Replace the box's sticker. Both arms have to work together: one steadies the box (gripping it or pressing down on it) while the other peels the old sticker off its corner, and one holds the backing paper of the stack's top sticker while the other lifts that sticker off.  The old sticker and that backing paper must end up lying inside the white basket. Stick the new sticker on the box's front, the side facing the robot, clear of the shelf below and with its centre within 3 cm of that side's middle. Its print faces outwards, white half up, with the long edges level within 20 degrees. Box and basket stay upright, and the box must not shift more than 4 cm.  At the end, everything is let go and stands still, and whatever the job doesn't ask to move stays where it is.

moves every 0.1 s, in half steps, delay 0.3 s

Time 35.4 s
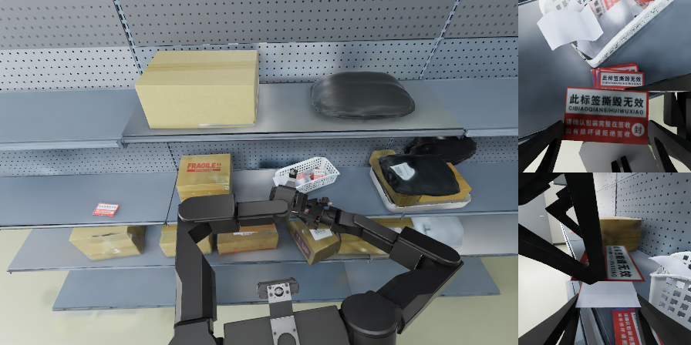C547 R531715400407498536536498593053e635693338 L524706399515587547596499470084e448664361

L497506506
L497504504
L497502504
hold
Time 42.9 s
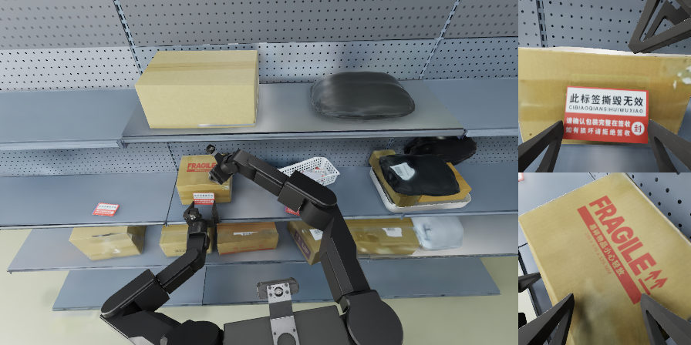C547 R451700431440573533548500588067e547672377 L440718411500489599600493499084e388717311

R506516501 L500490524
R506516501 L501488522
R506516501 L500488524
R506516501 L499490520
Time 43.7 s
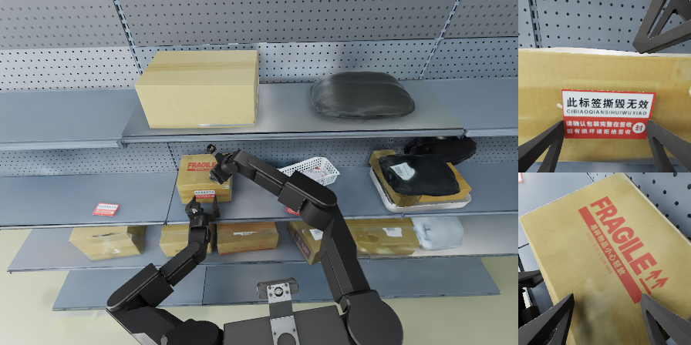C547 R451700432440573533548500588067e548672377 L440718418500489599600494499081e390717315

R501514494 L499490508
R501514494 L499490508
R501514494 L499490508
R501514494 L499490506
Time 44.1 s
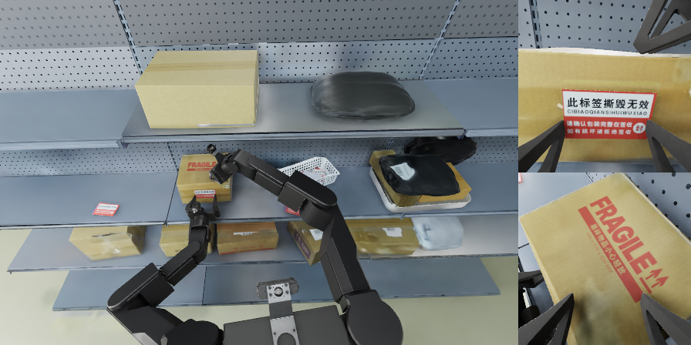C547 R451700432440573534548500587067e548672377 L440718418499488599600494500080e391717316

R501514494 L497490506
R501514494 L497490506
R501514494 L497490506
R499514494 L497492506
R499514494 L497492504
R499514494 L497492504
R501514494 L497492504
R501514494 L497492504
R499514494 L497492504500500500507
R499514494 L497492504
R499514492 L497492504
R499514494 L498494502
R499514492 L498494502
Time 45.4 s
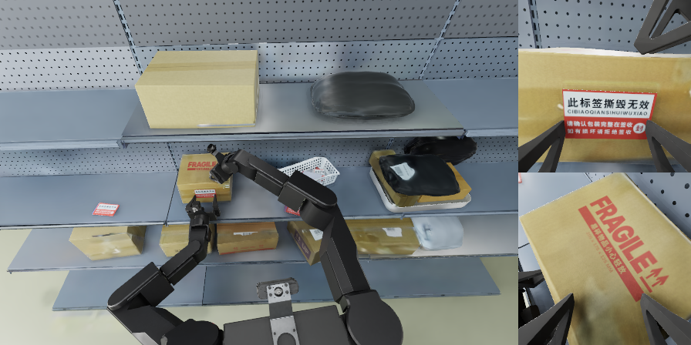C547 R451700432440572534549500587067e548672377 L440718419499489599600494500080e391717316

R499514494 L498494502
R499514492 L498494502
R499514492 L498494502
R499514492 L498494502
R499514494 L498494502
R499514494 L497494504502498500514
R499514492 L497494504
R499514492 L499496504500496500500
R497514491 L504496503500496500494
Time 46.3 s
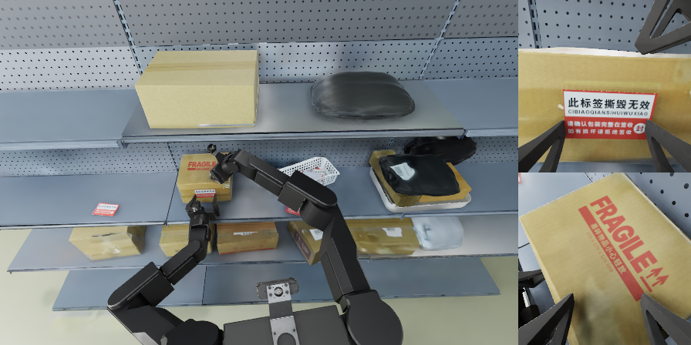C547 R452700433440572534549500587067e548672377 L440718419499489599600494500081e391717316

R497514491 L504494503502496500495
R499514492 L502494502502496500494
R497514491 L498494502
R497514491 L498494500
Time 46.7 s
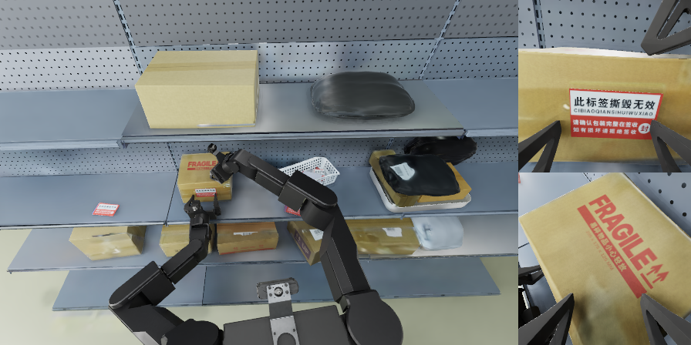C547 R452700433440572534549500587067e548672377 L439718419496489599600494503088e391717317

R498514490 L496494499
R497514491 L496494499
R497514491 L496494499
R497514491 L496494499
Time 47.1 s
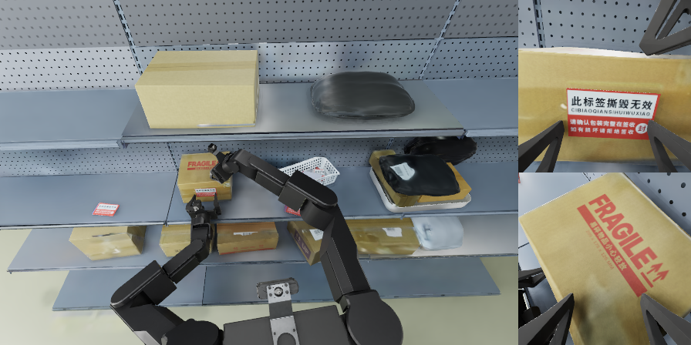C547 R452700433440572534549500587067e548672377 L440718420495489599600493504084e392717318

R497514491 L496494499
R497514491 L496494499
R497514491 L496494499
R497514491 L496494499
R497514491 L496494499
R498514490 L496494499
R497514491 L496494499
R497514491 L497494493
R498514490 L496494485
R497506491 L498490463502498502511
R497500491 L503484444502500500511
R508482489 L512480423500506500507
R518464489 L518484412500506500500
R540450488 L519484418500506500500
R562434489 L521490428498508500500
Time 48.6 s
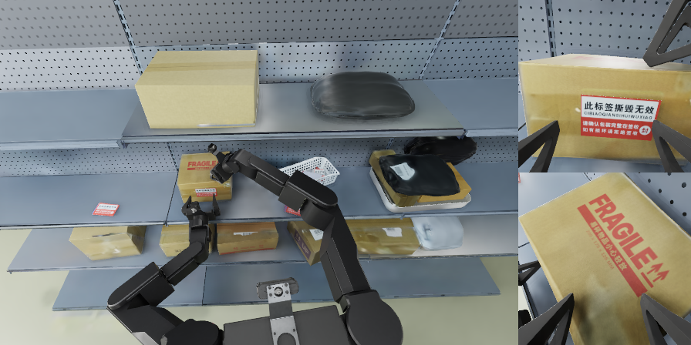C547 R452700433440573534549500587067e549672377 L438715415492488599600494507093e390716316

R592432494505500505500 L517496454500506500500
R601432489507500505500 L512504474e497510483
R607440486507500507500 L508508485
R605450486507500507500e609514487 L506508485
